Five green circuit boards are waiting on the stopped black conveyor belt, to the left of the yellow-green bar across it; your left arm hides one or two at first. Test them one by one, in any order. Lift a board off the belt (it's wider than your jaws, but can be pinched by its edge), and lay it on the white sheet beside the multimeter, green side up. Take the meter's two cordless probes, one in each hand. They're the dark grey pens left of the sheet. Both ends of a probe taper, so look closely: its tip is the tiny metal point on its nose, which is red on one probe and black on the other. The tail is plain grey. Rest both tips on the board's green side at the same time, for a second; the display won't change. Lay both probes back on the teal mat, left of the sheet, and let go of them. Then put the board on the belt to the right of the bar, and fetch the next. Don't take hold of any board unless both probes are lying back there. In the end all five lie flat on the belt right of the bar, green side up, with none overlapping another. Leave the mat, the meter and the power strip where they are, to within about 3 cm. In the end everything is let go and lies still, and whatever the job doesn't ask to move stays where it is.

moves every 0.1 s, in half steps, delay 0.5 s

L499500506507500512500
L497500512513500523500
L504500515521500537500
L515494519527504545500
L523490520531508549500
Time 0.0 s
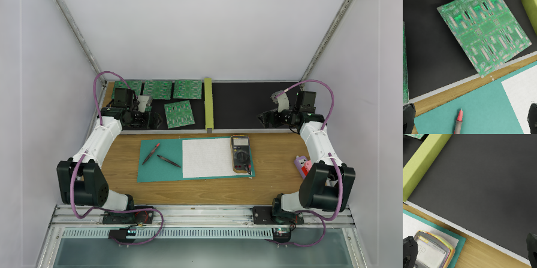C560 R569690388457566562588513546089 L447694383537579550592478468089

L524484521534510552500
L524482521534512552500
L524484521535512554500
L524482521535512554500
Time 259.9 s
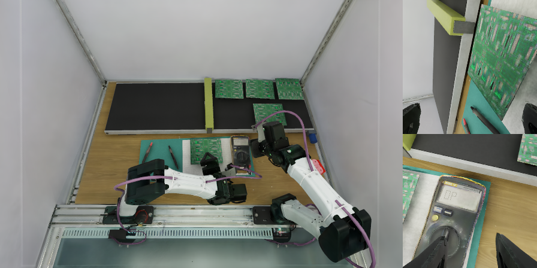C560 R556701359483578560596500528039 L508708341488544589524588459080

R434498503507512502500 L428530503476488466493
R428502498505512503500 L432530500477490467495
R432506500505512503500 L443528499478492472500
R432508498502512503500 L445532498477492475495
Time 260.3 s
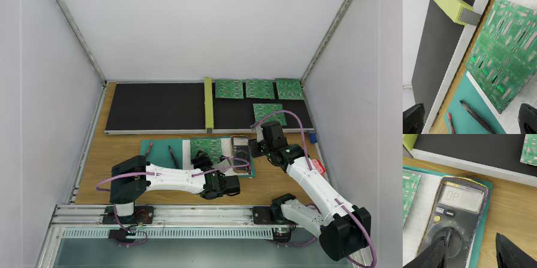C560 R554701359483578560596499528039 L501705342490553585545578457073

R431508496502512503500 L442532497477494475495
R427508494501510502500 L439534497476494476500
R449506497502510503500 L455528495481498482500
R451508496501508502500 L459528494480500480495
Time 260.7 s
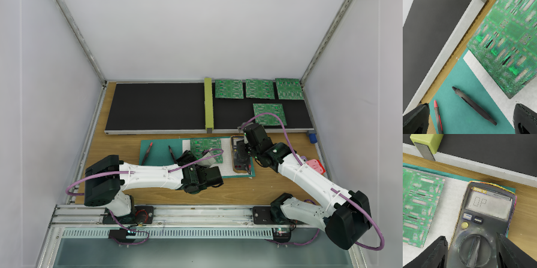C560 R541702358481578560595499531039 L489706344493561579561566455066

R448510492500508500500 L457532493478502482495
R431514490499506498500 L441538493476500479500
R447512491 L458530492480502485500
R453516489500506497500 L464530490480506480494
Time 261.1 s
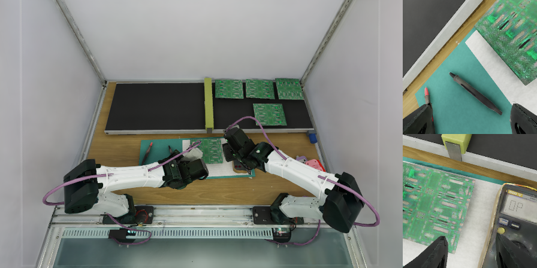C560 R527704356480578559594500533039 L478708345496567574572553456061

R453516489501506494500 L463534488477508480494
R440518486499504493500 L449540490474506477500
R430524482497502492500 L444534490475504471494
R434526481497502490500 L452534487475508471494
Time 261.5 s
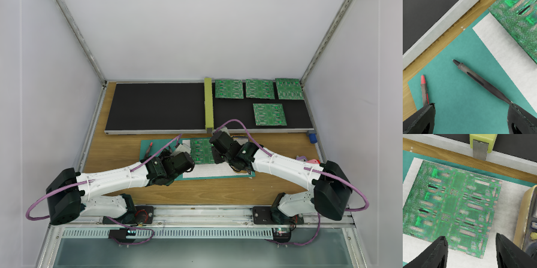C560 R516707354478579557594501535039 L469709346500572569580541457057

R441524483497504490500 L456536486475510471500
R442524482497504490500 L457532488478510472495
R444526480496504488500 L456532489479510473495
R454524483497504487500 L461530490480510475500
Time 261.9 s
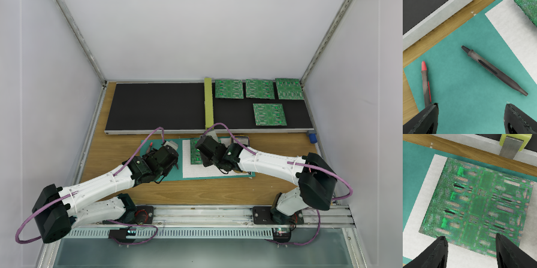C560 R505709351478580555593501537039 L459710346505577564587528459050

R459524484497504487500 L465530492482510481500
R470522485500504487500 L477528493485510484500
R479520489500504487500 L483526495487510487500
R491518492500504487500 L493522495490510490500
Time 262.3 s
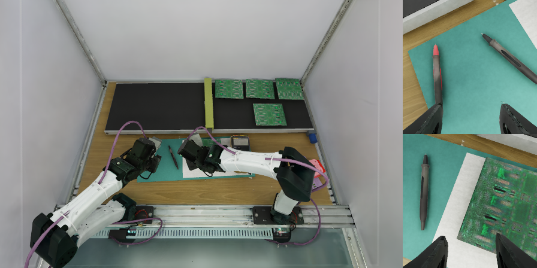C560 R490712349476582553592501539039 L447711348511580560593512466043

R498516494500504487500 L499520496492510493500
R503514495501504489500 L500516497495508494500
R503512495501504489500 L499512498496506495500
R504514492501504489500 L497512500498504497500
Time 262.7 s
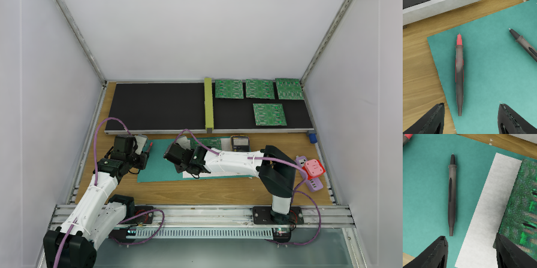C560 R479715346475583551591502541039 L437712349513581557596504474041

R505512493501504489500 L502512499498506497500
R507510499503504490500 L506512498498508497500
R510508503503504490500 L508512497498508497500
R511506504502506493500 L510512497498510497500
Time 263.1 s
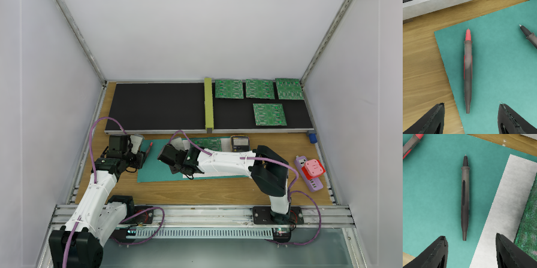C560 R474716346475583550591502542039 L433713350512582556597502476041

R514508504503506490500 L510512497496510495500
R518510504503506490500 L510512497496508495500
R520510502503506490500 L510512497496508495500
R521510501501506489500 L513510497499508496500
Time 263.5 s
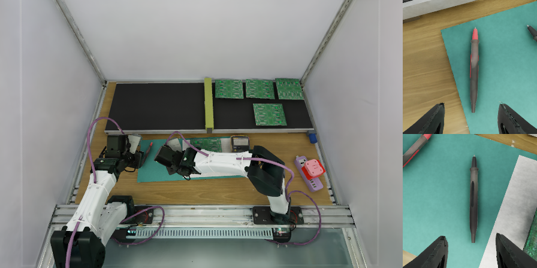C560 R472716345474583550590502542039 L432713350511582556597502478041

R521510501503506490500 L510508497499508496500
R521510501503504490500 L506508498
R521510501503504490500 L504506499
R517510499501502492500 L501504502
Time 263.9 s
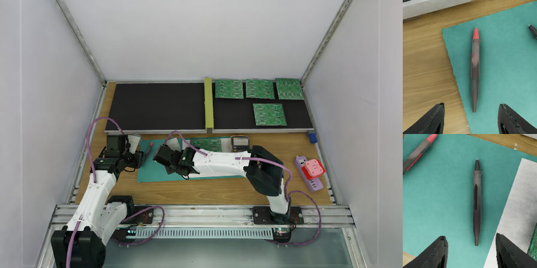C560 R470716346474582550591503542039 L431714350511582556597502477041

R514510499499502493500
R510508497
R506506498
R503504498
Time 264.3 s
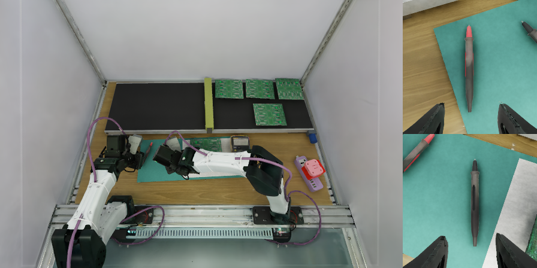C560 R471716346475582551591502541039 L433715349514583554597500474041

R500504497
hold
hold
hold
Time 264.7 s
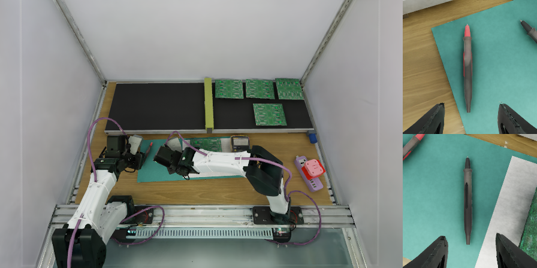C560 R473716346478583552592499540039 L433715349515583554596500473041

hold
R489506511501500504500 L502502519507498502500
R476510521502498509500 L502502539514498502500
R463524537501498512500 L505512562520498502500
R454532549503496513500 L508516578524498501500
R451542561501496512500 L511532578520498500500
R452540568501496512500 L511536573517498499500
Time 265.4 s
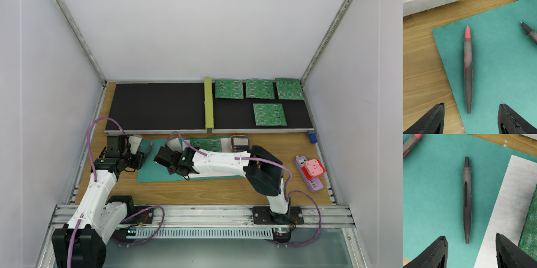C560 R473716346479583551592499540039 L433715350515582555596500473041

R455518559503496513500 L507524558516496500500
R457504546503496513500 L506516543513498500500
R462496535503496513500 L503512530508498501500
R463496531503496513500 L502520519503498500500
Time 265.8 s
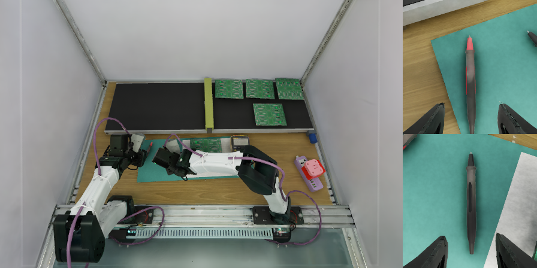C560 R471723348479583551591498540039 L434720356516580557596501473041

R471496531503496510500 L501520512498496501500
R479498524502496509500 L499516506
R479494519502496509500 L500512503498496501500
R480492516502496509500 L500512500
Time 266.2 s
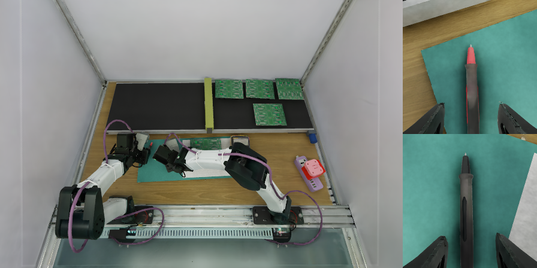C560 R469732354481584551592497540039 L435728362516580558596501472041

R483496514501496507500 L499512498497498502500
R486498511501496507500 L498512497
R487498510499496506500 L498510494496498501500
R489496511 L498510491496498501500
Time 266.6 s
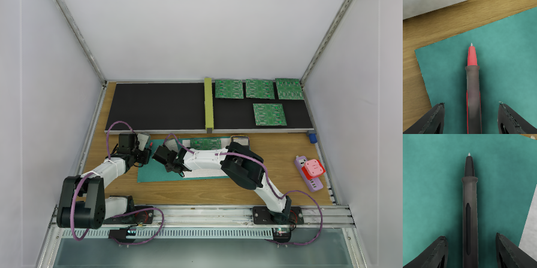C560 R468735355481584551592496540039 L435732363516581557596500472041

R490496510 L498506494
R490496510 L499506496
R490498510 L499504496
R490496510 L499502498
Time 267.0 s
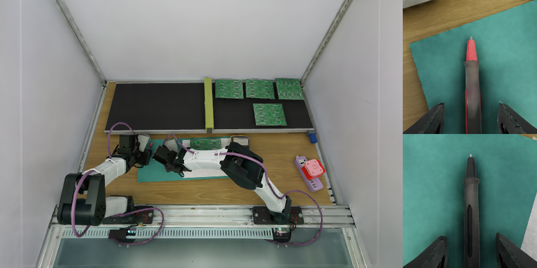C560 R467736355481584551592497540039 L435734362516582555596500472041

R490496510
R490498510
R489498509
R491498507
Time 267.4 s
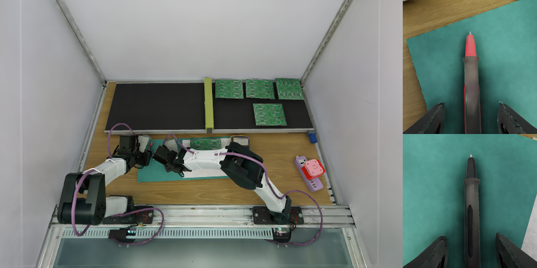C560 R467736355480584551592497540039 L435735361516582554596499472041

R491498507
R491498507499500506500
R491498507499500506500
R491498507499500506500
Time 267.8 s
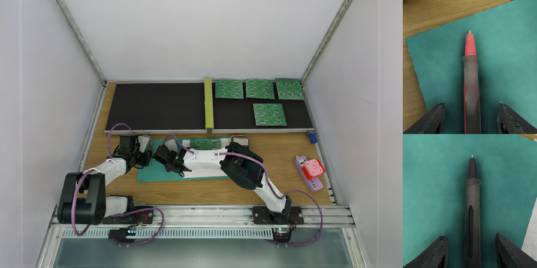C560 R467736355480584551591496541038 L435735361516583554596499472041

R491498507499500506500
R495498504500500503462 L500500500500500500460
R500498500500500500462 L498500501500500500460
R515490496495502497480 L498498501500500500478
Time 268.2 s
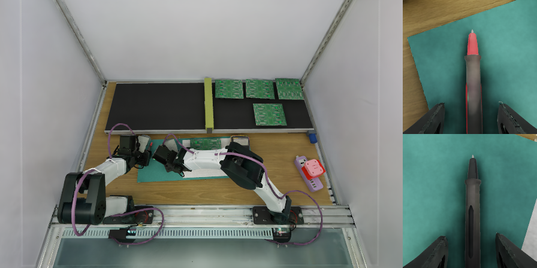C560 R467736355480584551591496541038 L435735361515583554596500473041

R524478491489504493489 L498498501501500502489
R539460485481506489489 L500496484490498500489
R551440478473508485489 L503496465479498499489
R554412475470512491490 L503482452469496499490
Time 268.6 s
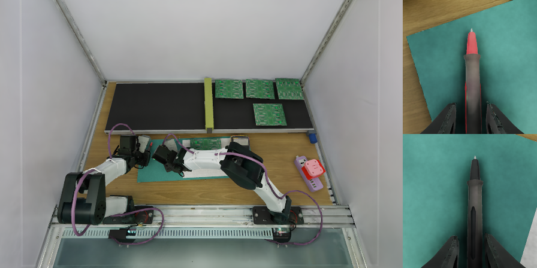C560 R467736355479583551591497542016 L435735361515583554596500473018

R547388476469514499490 L503472442463496498490
R535380480472516507490 L504466446466496499490
R536386482471518515490 L507446457469490499490
R548404477468520518490 L510430464466486499490
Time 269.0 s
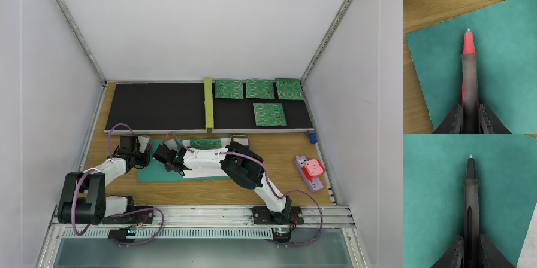C560 R468735355481586548591497542012 L435735360515584552596499473012

R553428476470518513490 L509430473472486499490
R557440476470520513490 L526434482475484497490
R562456472469518512490 L544450481476482496490
R566466468467518510490 L559454487475482494490
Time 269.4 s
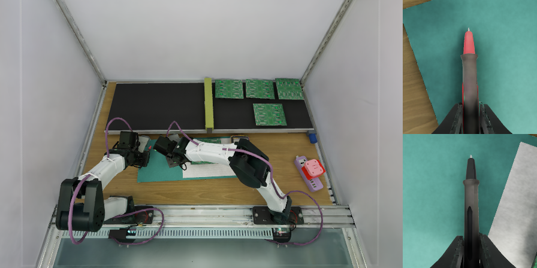C560 R473724353485592535593501537012 L435730354515591539597495476012

R572466469465518510490 L569462491475482491490
R572464469465518510490 L572470492474480487490
R575464466465518510490 L580478485473482485490
R558470467472514507490 L554484485479484489490
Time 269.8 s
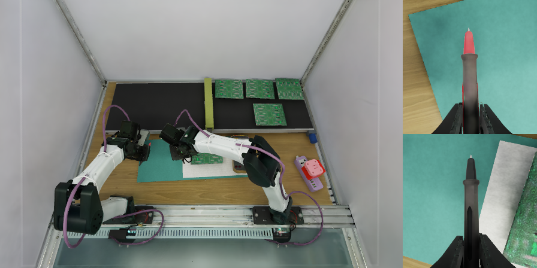C560 R478717353480594526595511529012 L439720354514594532598492481012

R560470463472512507490 L560482483477484487490
R566470461469512506490 L568482480472484487490
R573470460467512506490 L580480478470486485490
R580466465465516507490 L591480474468488485490
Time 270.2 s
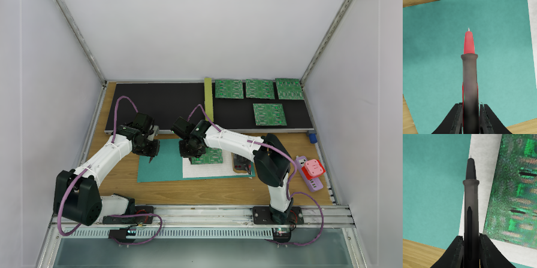C560 R487715352478596514596519519012 L451714354516596523598487487012

R576464468465516510490 L589478471465484484490
R573468463466514509490 L585478472466484486490
R565476472473512511490 L588478476466484486490
R559484481480510513490 L588478479466486486490
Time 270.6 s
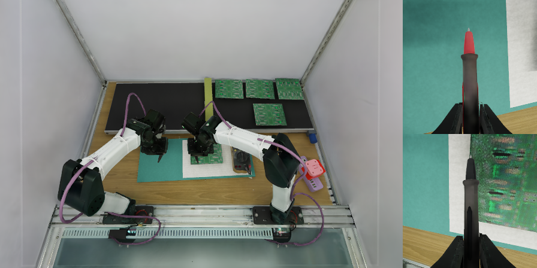C560 R496713350475597503596525509012 L462712353519597512598481494012

R551490488484508512490 L588478482468486485490
R542498492492504509490 L584486490476488483490
R529502492498500507490 L575494495483490485490
R520506490499498506490 L567498501489494486490
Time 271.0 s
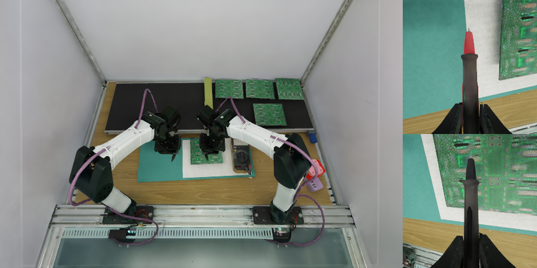C560 R506710350470595493595530496012 L475710351524597501597476502012

R514502492502498506490 L560496509496496485490
R511496491501500504490 L545502508499496488490
R510492487 L532506505500498490490
R509490483498498501490 L524510504499498493490
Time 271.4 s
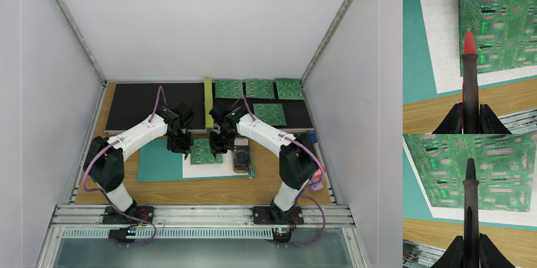C560 R513712351468594490594531489012 L487710351529596493596472509012

R509488483 L518514501
R509488483497498500490 L516518498498500497490
R510490480 L512522493
R510490480 L503520490494502502490
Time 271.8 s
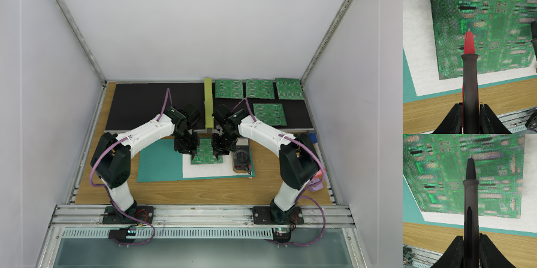C560 R515715351468594490594531489012 L493711351531595491595470512012

R511490481 L494516487492502503490
R511488481 L491512489494502502490
R509488483 L493508491
R508488484 L494508489
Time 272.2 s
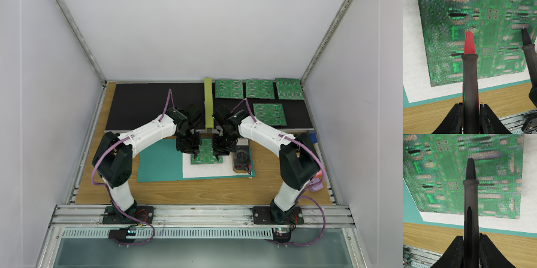C560 R515715351468594490594531490012 L495712352533594493594468512012

R507490487 L494508489
R506496488 L494506489
R503502490 L494508489
R501502494 L494506489
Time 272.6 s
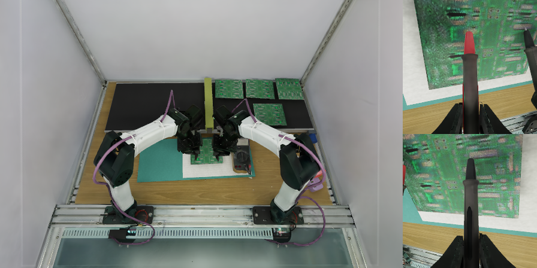C560 R516716351468594490594531490012 L496714352532594492594469512012

L494506489
L497502492
L498500494
hold
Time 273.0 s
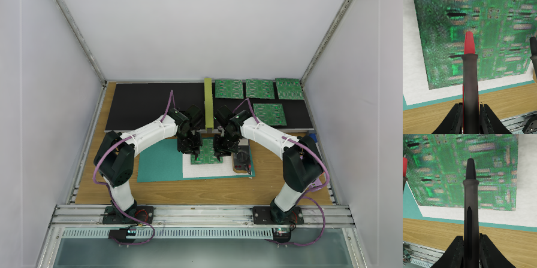C560 R517714349468594490594531490012 L496714352532594492594469512012

hold
hold
hold
hold
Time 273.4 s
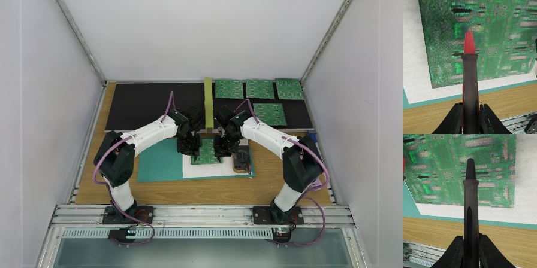C560 R517714348468594488595531490012 L495715351531595490595470513012

hold
R497510505 L502508503
R493518508 L505516506502500499490
R492522509501500502490 L506520508
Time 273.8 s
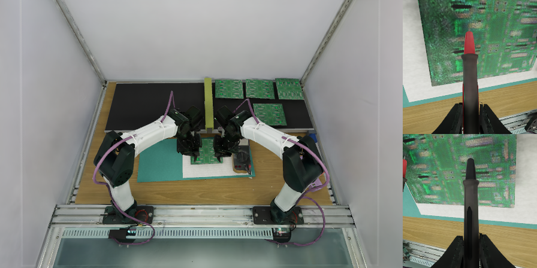C560 R517714348468594488595531490012 L495715350531594489595470512012

R493528508 L507524509
R495532507 L509524511
R498534504 L509520511506500495490
R498528501 L506516508505498496490
R502524499499500498490 L504510505503498498490
R502518499 L504508505
R498514501 L505508506
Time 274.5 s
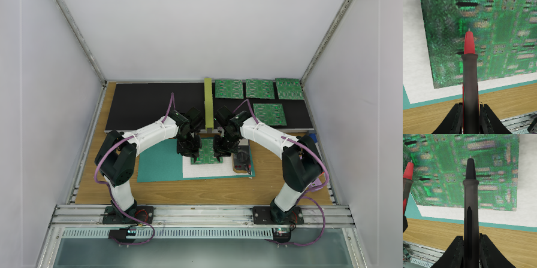C560 R517715349467594489594532490012 L495718350530595488595471513012

R498514501 L505508506
R498514501 L503508508
R498514501 L503508508
R498514501 L503508508
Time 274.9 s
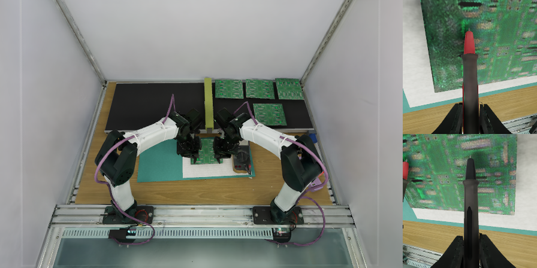C560 R517717348468594488594531490012 L494719350531594488595471512012

R498514501 L505508506
R498510501 L505508506
R498506501 L503506508
R500506503 L503506508
R501504502 L503506508
R500504503 L505506506
R500504503 L503506508
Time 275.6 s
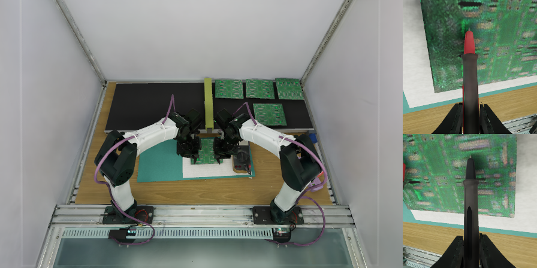C560 R517718348468594488594531490012 L494719350531594488595471512012

R500504503 L503506508
R501504502 L503506508
R498504501 L505506506
R498504501 L503506508
R498504501 L503506508
R500504503 L503506508
R500504503 L503506508
R500504503 L503506508
R501504502 L503506508
R500504503 L503506508
R501504502 L503506508
R501504502 L502506509
R501504502 L502506509
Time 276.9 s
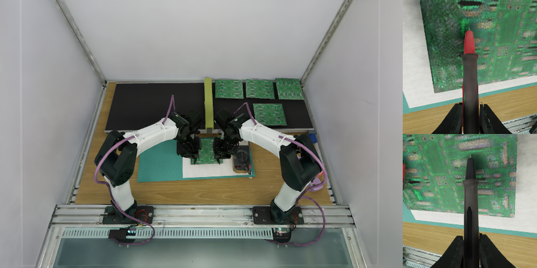C560 R517719348468594488594531489012 L495719349531594488595470512012

R500504503 L503504508
L503504508
L503504508
L492492503500498503490
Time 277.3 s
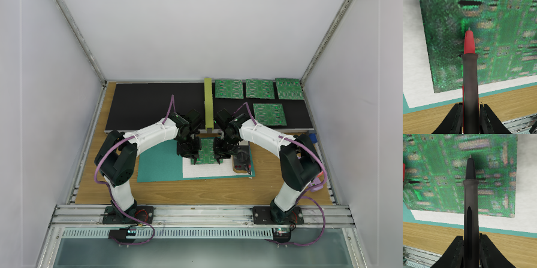C560 R517719348468594488594531489012 L495719349531594488595470512012

L485478497499500506490
L474460500502500509490
L465442504506502511490
R508490494499502496490 L452438523523506510490
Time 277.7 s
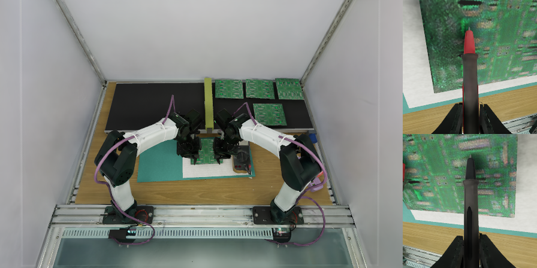C560 R517719348468594488594531489012 L495719349531594488595470512012

R513476484495502491490 L443436544539508505490
R505458493501502489490 L431444549549512504490
R501440504507502487490 L419462543549512507490
R472438522521502491490 L416478536546514510490
R446442538535500496490 L417484537544514511490
R446456535533500497490 L432480536541514511490
R440466534536500497490 L428478538544514511490
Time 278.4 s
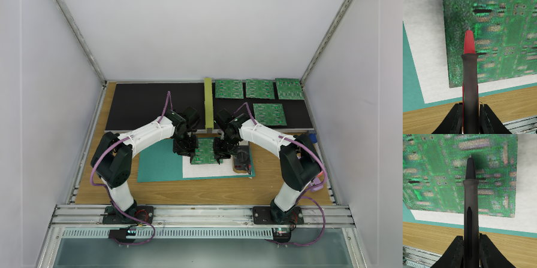C560 R517719348468594488595531489012 L489715351528596494596472509012

R437466537538502496490 L423476538547516511490
R446464532534502498490 L429478533541514511490
R435462531539500498490 L423476535543514512490
R432462530542500495490 L422476536545516513490
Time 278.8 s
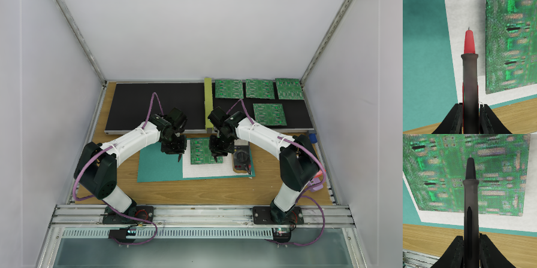C560 R512715350473596495596527494012 L477714354525596508597475500012

R441462531538502496490 L432480530537514512490
R428462528542500495490 L429476533541516511490
R424462532546498494490 L434470539547520509490
R439458533540500496490 L448474534539516508490
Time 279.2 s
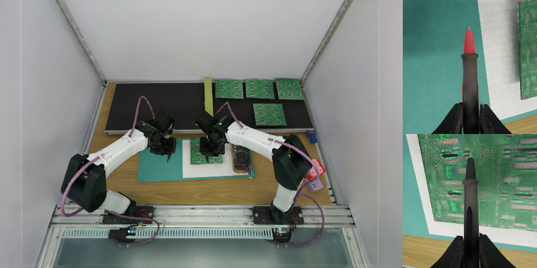C560 R504716351476597505597524502012 L466715356522595521597479491012

R428456528542498498490 L446474538545516508490
R427454530546496497490 L447476546547516509490
R432450533543498499490 L452482540543514507490
R422456531544498501490 L456494537537510509490
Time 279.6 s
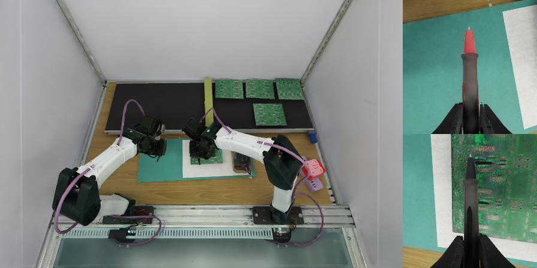C560 R495718352481597518598517510012 L455716358520592534597485483012

R419460526544496504490 L469502535535512508490
R417458530545496505490 L471514531531510507490
R426478522539496505490 L472520519523504507490
R444488519532496502490 L482512519519504505490
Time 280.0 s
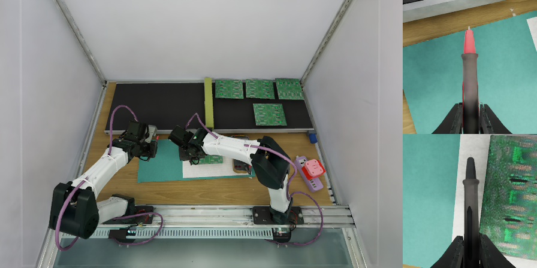C560 R485719353484594531598510518012 L445717360518587546597491478012

R454492519528498503490 L492508516514504504490
R462486520525498503490 L491504515511502504490
R470480516522498506490 L493500511507502502490
R476474514519500505490 L493496508507500502490
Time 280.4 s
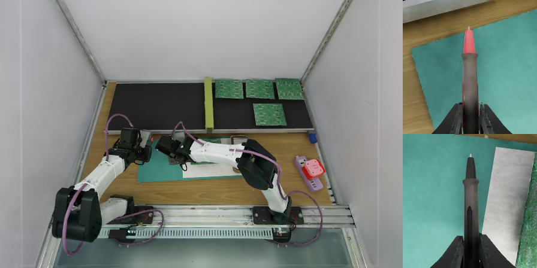C560 R474722353485589544597505524012 L438724360516584552597497475012

R483474514515500503490 L496492508504500502490
R490478510514500502490 L496492508
R495484509510500500490 L498490507504500502490
R496482508510500500490 L497494505501500502490
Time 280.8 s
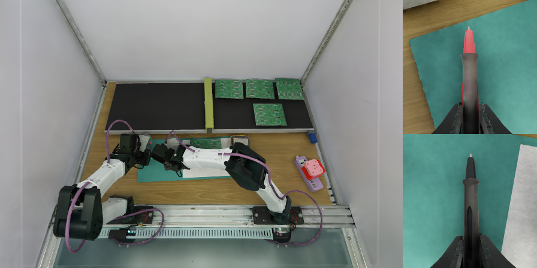C560 R469730353486586549596501527012 L437729359516583554596499474012

R498480507510500500490 L497492505
R504482505508502497490 L498490507
R510480503505502496490 L496490508
R510478503505502496490 L496490508
